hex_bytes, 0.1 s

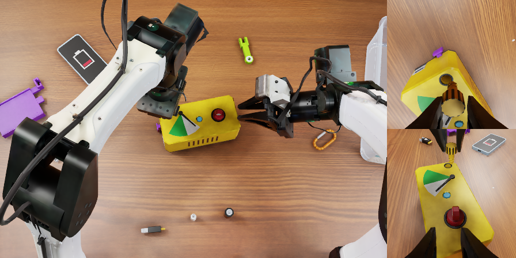R 109 791 295, -90 42 6, 7 0 100, 20. L -44 794 310, 0 100 2, 30 -2 95, 18. Camera 906, 1 95 31, 100 -1 0

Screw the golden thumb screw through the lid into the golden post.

800800800800800800CA68017FA817800800800FFF
